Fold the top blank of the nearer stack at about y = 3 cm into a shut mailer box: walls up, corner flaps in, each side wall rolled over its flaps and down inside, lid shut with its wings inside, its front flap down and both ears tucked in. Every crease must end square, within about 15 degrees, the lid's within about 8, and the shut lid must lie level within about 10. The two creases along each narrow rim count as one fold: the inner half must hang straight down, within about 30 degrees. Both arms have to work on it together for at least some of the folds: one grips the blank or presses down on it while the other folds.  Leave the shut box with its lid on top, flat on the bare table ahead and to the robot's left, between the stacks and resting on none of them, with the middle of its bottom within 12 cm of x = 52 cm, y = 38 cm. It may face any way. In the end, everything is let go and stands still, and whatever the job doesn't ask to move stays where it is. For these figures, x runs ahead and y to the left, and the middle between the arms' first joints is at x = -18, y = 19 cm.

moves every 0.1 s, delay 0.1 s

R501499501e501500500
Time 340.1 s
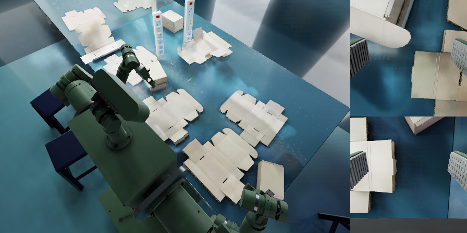C558 R592728280523595521566501425086e560715241 L458727455519596522569503427087e414710421

R502497504501501499500e503499499
R504495507502502498500e505498498
R507493510503502498500e508496497
R508490514505503498500e511495497
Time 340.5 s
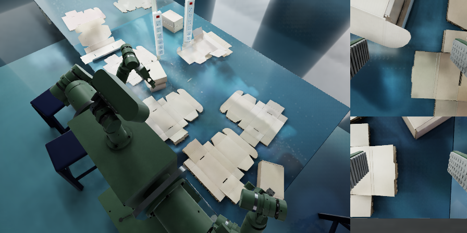C558 R593726282525594523565502424086e562714241 L458727455519596522569503427087e414710421

R508488517506504497500e513494496
R508486519506504497500e515492496
R508485520506504498500e518490496
R507485522507505498500e519489494
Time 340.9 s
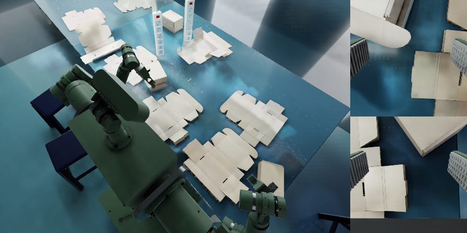C558 R597721290530591530560506420086e568711239 L458727455519596522569503427087e414710421

R505485523508505499500e519488492
R502485523508505500500e520486492
R499486524508506501500e521484492
R497488523508506503500e521483491
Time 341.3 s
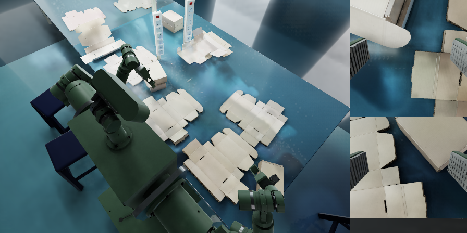C558 R598714300533586538553516417086e576705236 L458727455519596522569503427087e414710421

R494490520508507504500e520482490
R492492518507508506500e520481489
R490496516506508507500e519480489
R488499514506508508500e518480487
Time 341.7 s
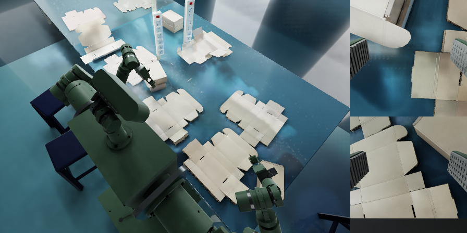C558 R595711310530584545542530414086e585698231 L458727455519596522569503427087e414710421

R485501511505509510500e517479486
R485504507504511512500e517478486
R485507504503511513500e515478485
R484509501502512513500e513478485
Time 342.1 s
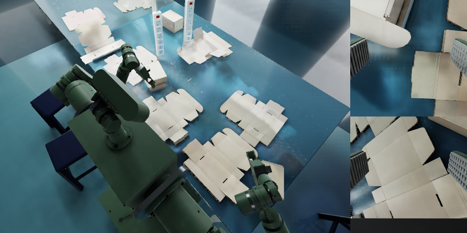C558 R588712314523585547522543412086e592689225 L458727455519596522569503427087e414710421

R484510498501514514500e512478486
R484511496500514515500e510479485
R485511494500515515500e508480485
R486511493499516515500e507481485
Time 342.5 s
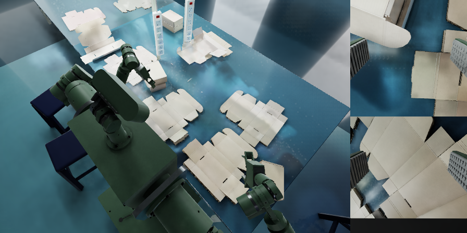C558 R580717314513588545492546412086e596680218 L458727455519596522569503427087e414710421

R485511491498517515500e506481485
R487510491498517515500e504483485
R488509491498516514500e502485484
R489508491498517514500e502486486
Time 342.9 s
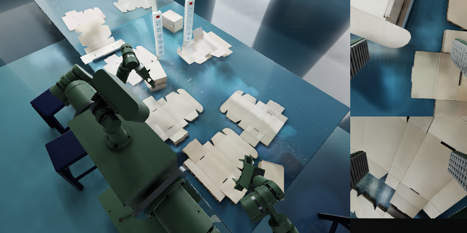C558 R573722310502591541460539417086e598672212 L458727455519596522569503427087e414710421

R489506492498516513500e501487486
R490505492498514511500e501488488
R491504493498513511500e500490489
R493503494498512510500e500491491
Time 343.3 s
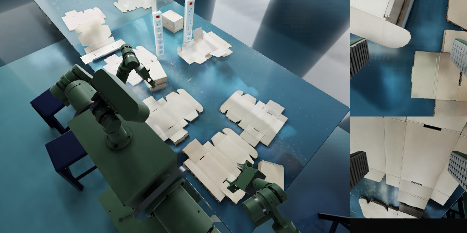C558 R568724307493592539435526429086e599667206 L458727455519596522569503427087e414710421

R495503496498511508500e500493493
R496502497499509506500e500495495
R497501498499506504500e500496495
R499500498499503502500e500497498
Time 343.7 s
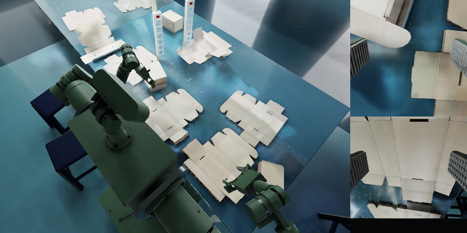C558 R565726305489592539422516439086e598664203 L458727455519596522569503427087e414710421

Re500499499
hold
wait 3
L519500480495501498500
L538500460490502496500
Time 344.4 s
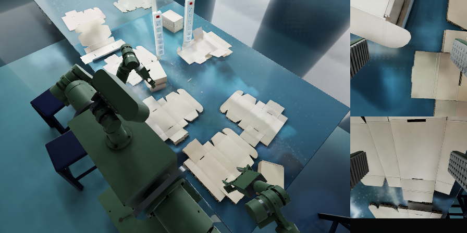C558 R565726305488592538421515440086e599663203 L460727453520596520569501427087e416710420

L545500454488503495500
L544500455488503495500
L543499455489502495500
L544499454489502496500
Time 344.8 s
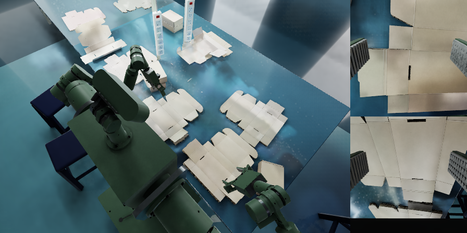C558 R565726305488592538421515440086e599663203 L478727434527596502566484426087e429709410

L543500454488503496500
L542500454488503495500
L542500455488502495500
L543500453488502496500
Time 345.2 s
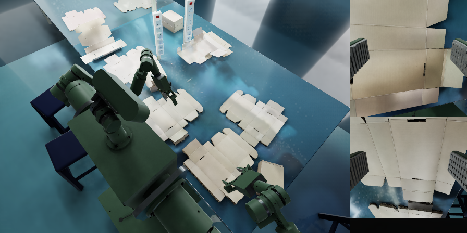C558 R565726305488592538421515440086e599663203 L497727414533593484561466428087e438707399

L542499454489502496500
L543499453488503495500e507497485
L543500453488503496500e505498490
L542501455489502496500
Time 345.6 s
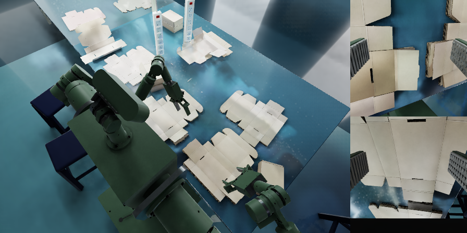C558 R565726305488592538421515440086e599663203 L516726393538586466556450434087e443705390

L542500454488502495500
L540500454488503496500
L523500474494502498500e502499503
L505500495e497502510
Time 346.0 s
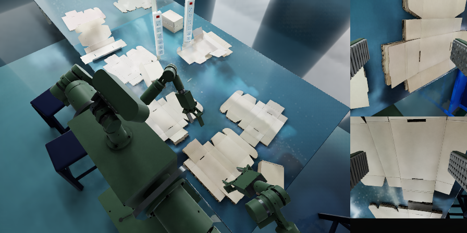C558 R565726305488592538421515440086e599663203 L533727374542577452550436442087e446704384

hold
hold
hold
R492519505498498503484 L492507484500497502486
R484538509497496507484 L484515468499494504486
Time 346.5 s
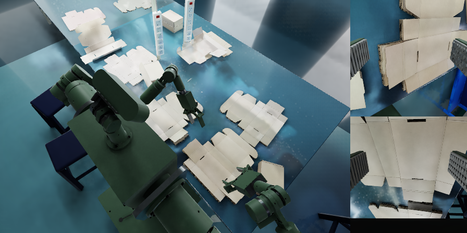C558 R564727306487592538421514440084e598665204 L533727373542577452551436442085e444705385

R481544509496496508473e493531514 L481518461499493505478e476519482
R482544508496496507487e492533517 L481517462499493505491e475519488
R483537508497497506486 L479519463500494505483
R487530507497498504495 L480518462500494505488
